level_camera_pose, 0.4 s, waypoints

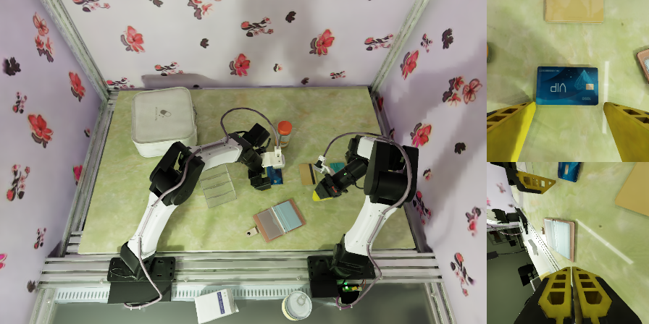R 247 909 386, -69 65 -33, 59 76 27, 0. L 87 958 504, 49 87 1, 7 -3 -100, 92. Camera 972, 0 87 50, 100 0 0
R562727346431565467559576527000 L522739376549587501507497400092

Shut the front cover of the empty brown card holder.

R562727347 L523732377550587503507500400092
